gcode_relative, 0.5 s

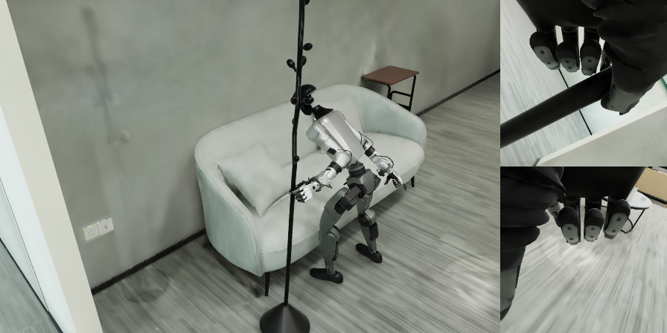R -364 -214 573, 17 -2 -99, 99 3 17, 91, tips -27 -51 133, -35 -166 122, -3 -86 83, 11 -90 81, 23 -97 75. L -45 489 851, 93 37 -3, -37 93 2, 10, tips 6 87 131, 7 112 133, 9 90 85, 21 93 81, 32 98 73. Camera -759 1975 1915, 46 -74 -49, -86 -51 -3

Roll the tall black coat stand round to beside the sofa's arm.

T2 G91 G1 X-2.3 Y36.1 Z-6.2 A-0.5 B0.0 C-1.7 S0.0
